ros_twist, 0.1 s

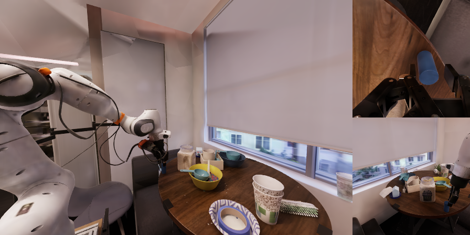R 427 198 69, 18 8 -98, -35 94 1, 44. Camera 216 -455 401, 43 90 -7, 90 -44 -2

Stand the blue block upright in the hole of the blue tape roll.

twist: {linear: {x: 0.007, y: 0.003, z: -0.022}, angular: {x: 0.00, y: 0.00, z: 0.00}}
gripper: {position: 0.044}
